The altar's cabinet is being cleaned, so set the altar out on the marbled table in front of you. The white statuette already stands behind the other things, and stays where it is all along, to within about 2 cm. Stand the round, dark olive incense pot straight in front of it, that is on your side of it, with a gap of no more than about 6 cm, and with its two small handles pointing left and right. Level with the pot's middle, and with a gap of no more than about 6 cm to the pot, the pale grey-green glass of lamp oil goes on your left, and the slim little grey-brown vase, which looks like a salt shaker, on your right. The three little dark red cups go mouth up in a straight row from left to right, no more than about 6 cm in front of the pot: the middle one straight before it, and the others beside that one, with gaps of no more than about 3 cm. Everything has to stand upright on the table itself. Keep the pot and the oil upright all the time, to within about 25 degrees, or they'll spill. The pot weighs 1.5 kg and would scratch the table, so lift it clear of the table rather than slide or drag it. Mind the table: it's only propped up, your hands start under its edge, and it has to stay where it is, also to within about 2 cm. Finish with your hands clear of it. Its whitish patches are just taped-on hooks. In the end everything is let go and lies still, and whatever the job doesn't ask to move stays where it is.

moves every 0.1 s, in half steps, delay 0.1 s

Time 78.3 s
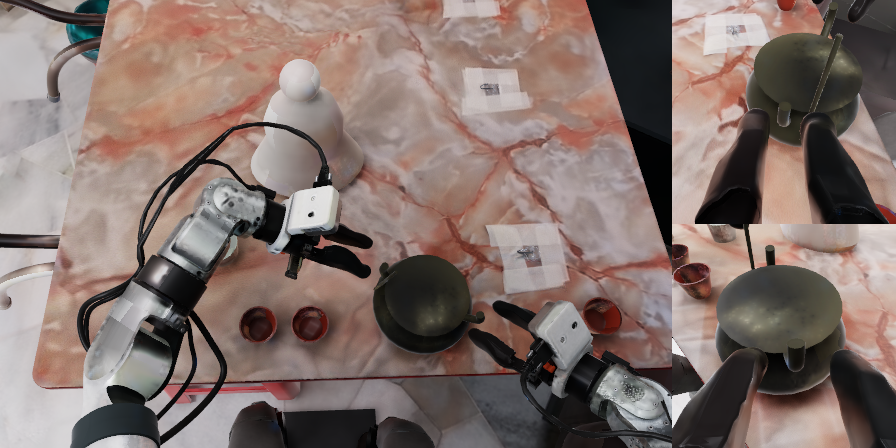C566 R543658290435544562569500572031e579615223 L509656308586549488487498401018e448631272

R496512502 L502512500
R496512502 L504512498
R496512502 L504512498
R496512502 L504514498
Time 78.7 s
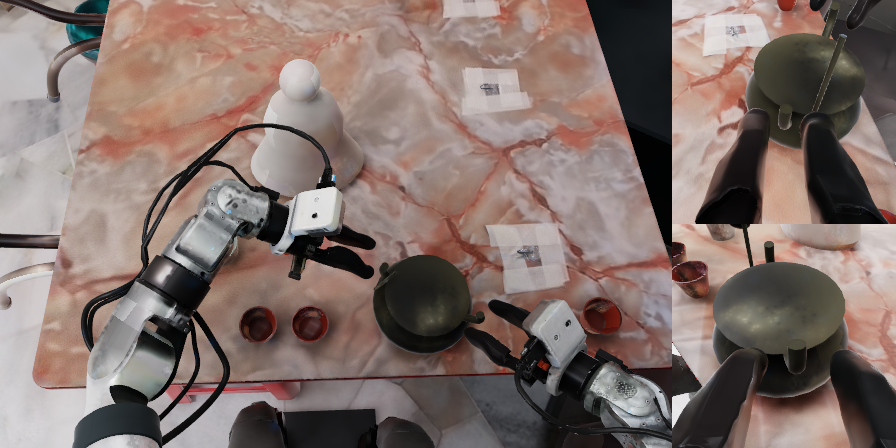C566 R542659291435544562569500572031e579616224 L510657308586549488487499401018e449631272

R496510500 L502512498
R496510502 L502512500
R496508504 L502512500
R496510504 L504514498
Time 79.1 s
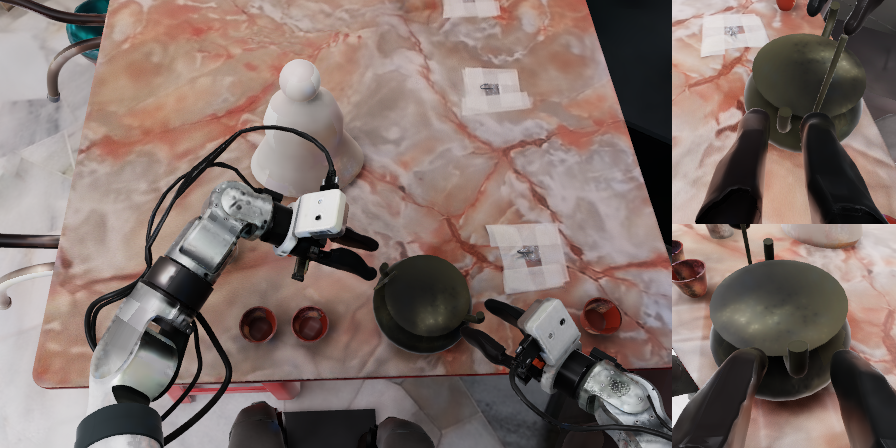C566 R541660292435544562569500572031e579618224 L511657308586549488487498401018e449632272

R496512502 L504514498
R496510502 L504514498
R498508500 L502510498
R500506498 L500510500
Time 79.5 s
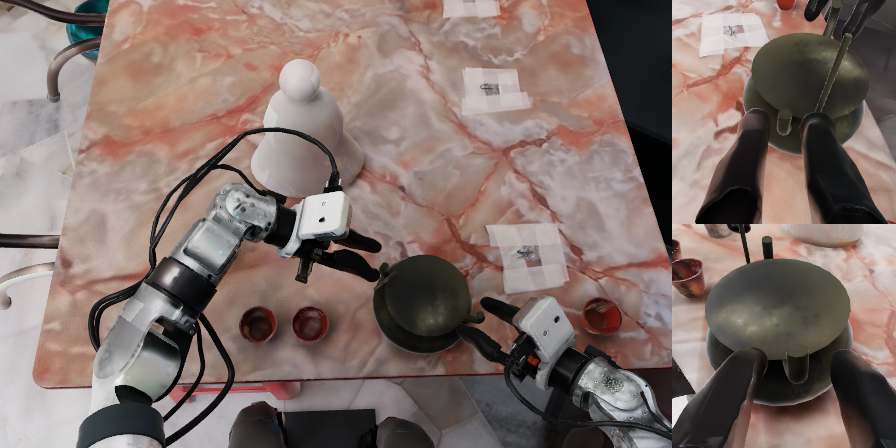C566 R540661292435544562569501572031e579619225 L512658307586549488487499401018e450632272

L498510500
L498510500
L498508500
L498506500
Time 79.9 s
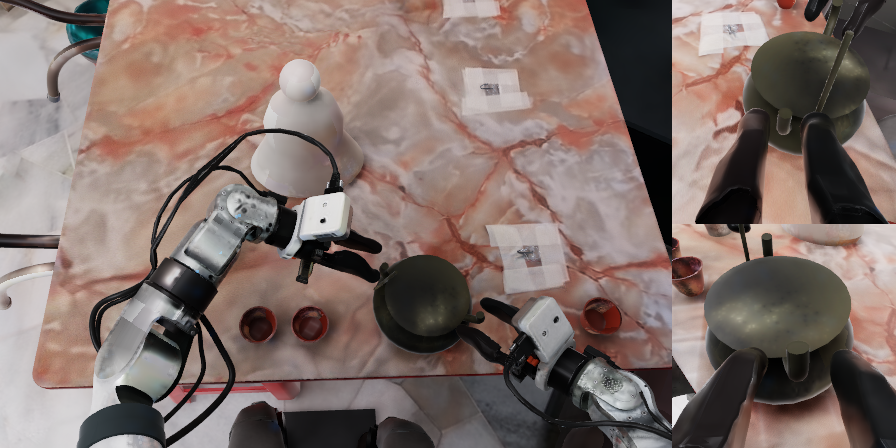C566 R540662292435544562570501572031e579619225 L512659307586550488487498401018e450632272

hold
hold
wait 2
L502504502
L504506502
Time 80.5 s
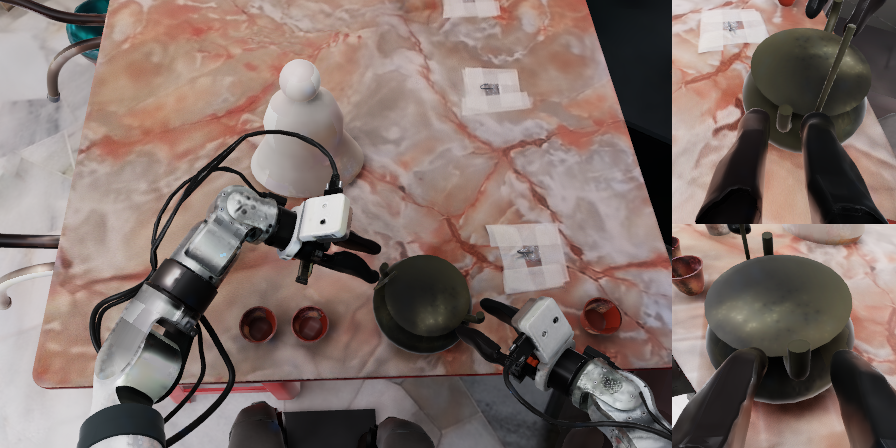C566 R540662292435544562570501572031e579619225 L512659307586550488488498401018e450632272

L506510502
L506508502
L506508500
L506506500
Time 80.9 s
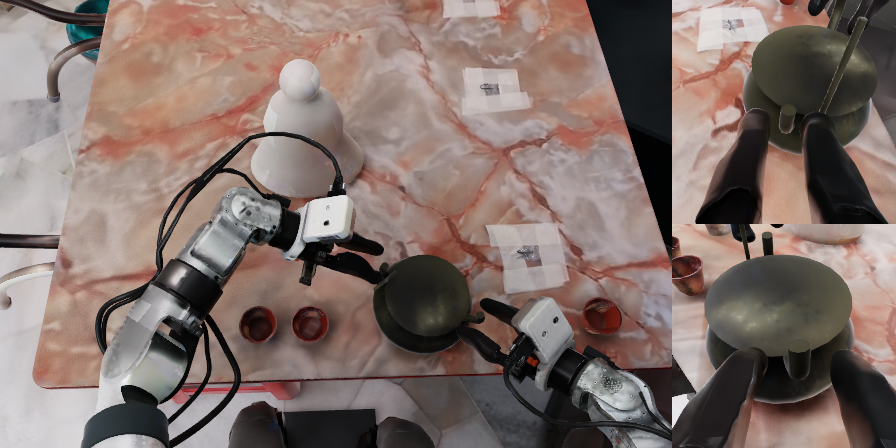C566 R540662292435544562570501572031e579619225 L513661308586550488488498401018e451633272

L506506500
L506506500
L506506498
L508506499
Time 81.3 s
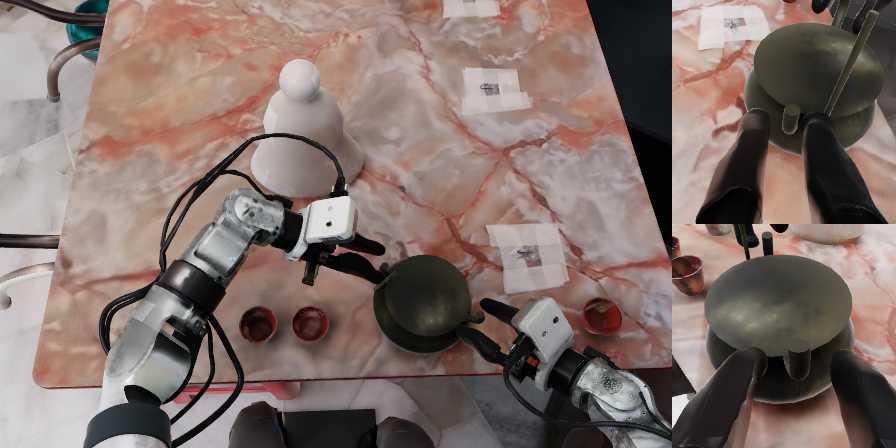C566 R540662292435544562570501572031e579619225 L514662308586550489488498401018e452633272

L510506499
L510508499
L512508499
L512508497
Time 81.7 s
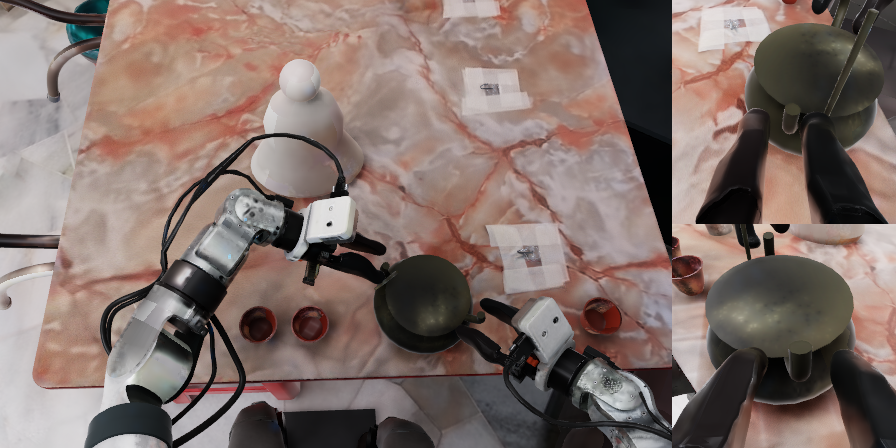C566 R540662292435544562570501572031e579619225 L514662308586549489488499401018e453633272

L510508497
L508508497
L508508497
L506508496
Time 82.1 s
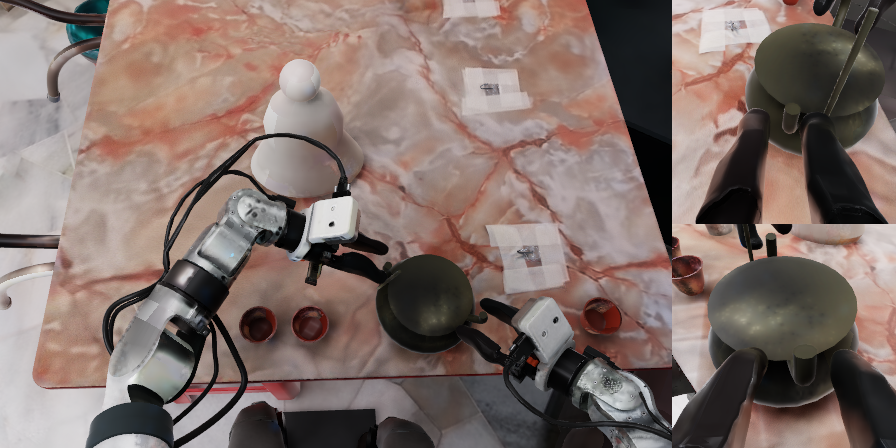C566 R540662292435544562570501572031e579619225 L515662308586549489488499401017e453633272

L506508496
L506508496
L506508496
L506508496
L506508496
L506508496
L504508496
L504506496
L506506496
L500506496498500506500
L496504496499502510500
R502500500 L494502496499504510500
